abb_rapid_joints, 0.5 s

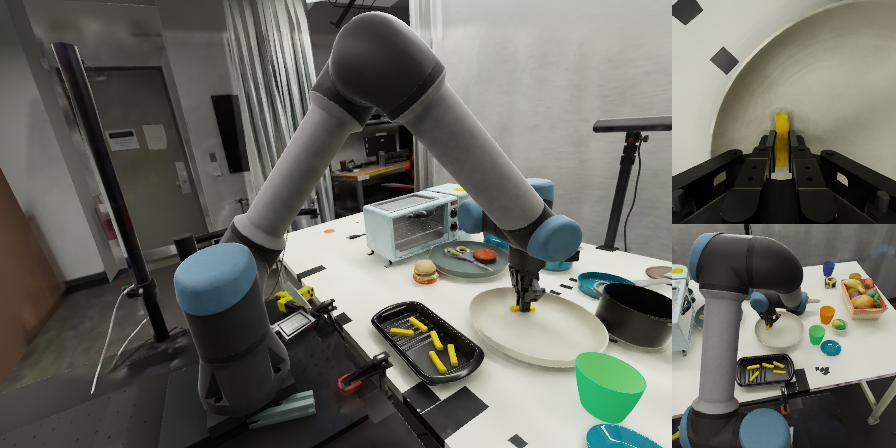R joints -202 -48 98 -140 -90 16, 637 -110 28, 0 0 -100, -61 -80 0, 10. Camera 9 -432 478, 41 86 -30, 87 -47 -14
MoveAbsJ [-201.7,-48.2,98.4,-140.2,-89.9,15.5], vmax, fine, tool0;
g_MoveTo 9.8;

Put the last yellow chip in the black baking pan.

MoveAbsJ [-201.9,-52.7,100.2,-137.5,-89.9,15.4], vmax, fine, tool0;
g_MoveTo 0.0;
